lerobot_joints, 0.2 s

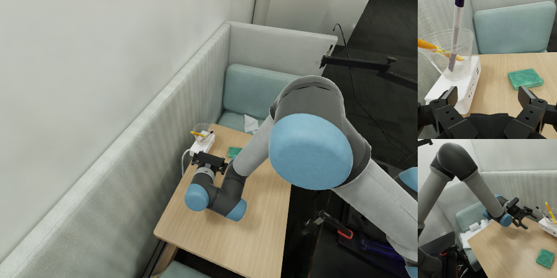R joints -168 -31 107 -180 -154 80, 589 34 109, 29 -86 -42, -96 -28 -9, 85. Camera 362 502 817, 31 -58 -75, -85 -53 6
{"j1.pos": -168.0, "j2.pos": -30.5, "j3.pos": 106.5, "j4.pos": -179.5, "j5.pos": -154.4, "j6.pos": 80.4, "grip.pos": 100}

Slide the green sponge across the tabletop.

{"j1.pos": -169.5, "j2.pos": -35.1, "j3.pos": 110.3, "j4.pos": -172.6, "j5.pos": -150.0, "j6.pos": 90.9, "grip.pos": 100}
